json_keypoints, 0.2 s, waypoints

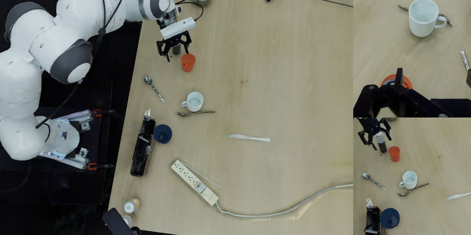R 514 359 199, 26 -51 -82, -89 -45 -1, 87. Camera 513 -163 1166, 0 24 -97, 100 1 0
{"arm": {"points": [482.2, 419.8, 297.6, 561.6, 382.8, 199.7, 465.7, 335.0, 198.6]}}

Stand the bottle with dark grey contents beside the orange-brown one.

{"arm": {"points": [477.1, 484.2, 289.7, 555.4, 444.2, 191.9, 457.9, 398.8, 191.6]}}
